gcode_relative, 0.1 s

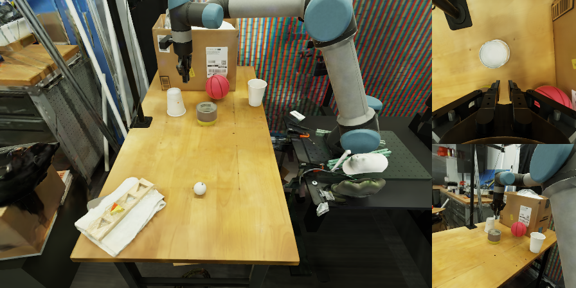R 701 -131 165, 0 0 -100, -18 -98 0, 16. Camera 530 811 627, 4 -75 -66, -100 -4 0

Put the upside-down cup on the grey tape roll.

G91 G1 X3.4 Y0.9 Z-4.2 A0.0 B0.0 C0.0 S16.0
